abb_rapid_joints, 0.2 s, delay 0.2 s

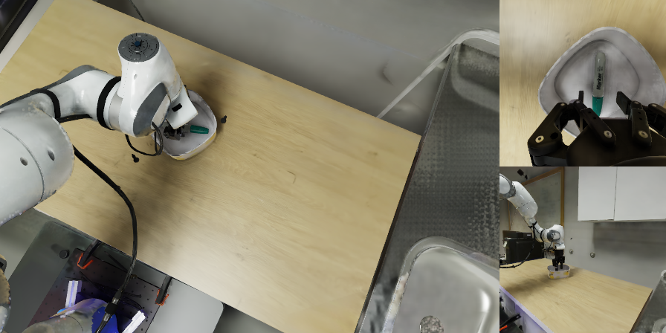R joints -5 18 5 -119 -4 137 78, 589 -2 53, 0 -1 -100, 97 25 0, 58. Camera 357 -304 868, 23 10 -97, 41 -91 0
MoveAbsJ [-5.0,18.2,5.2,-119.1,-4.0,137.4,78.0], vmax, fine, tool0;
g_MoveTo 58.1;

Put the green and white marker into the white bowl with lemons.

MoveAbsJ [-5.3,12.4,5.8,-116.6,-2.3,128.7,76.7], vmax, fine, tool0;
g_MoveTo 84.2;
